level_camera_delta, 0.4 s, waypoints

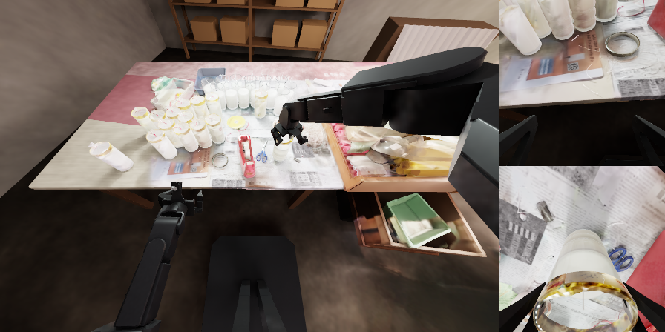R 160 500 436, 0 100 -1, -87 0 -49, 79. L -250 534 192, -8 57 82, 99 15 -1, 99. Base. Camera 638, 0 86 51, 100 0 0

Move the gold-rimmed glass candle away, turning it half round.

R507498505502498498459 L500500500500500500500 B500500500
